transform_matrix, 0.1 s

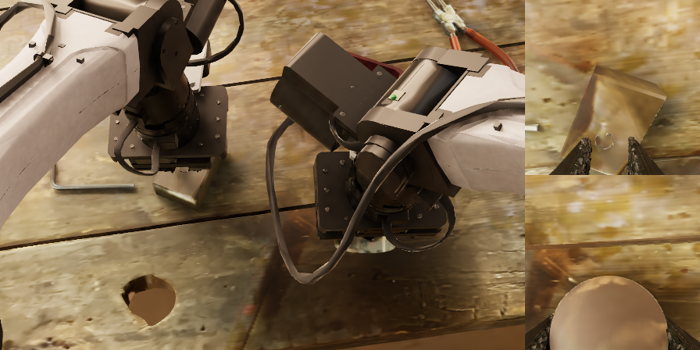R 286 -82 53, 17 8 -98, -14 -99 -10, 55. L 384 73 46, 9 -1 -100, -19 -98 0, 25. Camera -2 6 761, 44 0 -90, -17 -98 -8
right matrix: 0.976 -0.136 0.170 0.286 -0.151 -0.985 0.080 -0.082 0.157 -0.103 -0.982 0.053; gripper: 0.055
left matrix: 0.978 -0.188 0.093 0.384 -0.187 -0.982 -0.015 0.073 0.094 -0.003 -0.996 0.046; gripper: 0.025

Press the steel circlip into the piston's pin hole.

right matrix: 0.969 -0.236 -0.077 0.268 -0.229 -0.969 0.090 -0.075 -0.096 -0.070 -0.993 0.054; gripper: 0.014
